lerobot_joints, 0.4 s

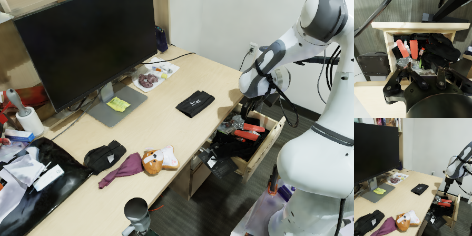R joints -60 36 13 -125 -18 161 -37, 393 -387 -14, 3 -1 -100, -9 100 -1, 70. Camera 44 445 830, 48 -50 -72, -72 -69 0
{"j1.pos": -59.8, "j2.pos": 35.5, "j3.pos": 12.9, "j4.pos": -124.9, "j5.pos": -17.7, "j6.pos": 160.8, "j7.pos": -36.8, "grip.pos": 79}

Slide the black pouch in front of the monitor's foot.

{"j1.pos": -51.6, "j2.pos": 26.5, "j3.pos": 17.9, "j4.pos": -122.4, "j5.pos": -13.6, "j6.pos": 147.5, "j7.pos": -24.2, "grip.pos": 79}
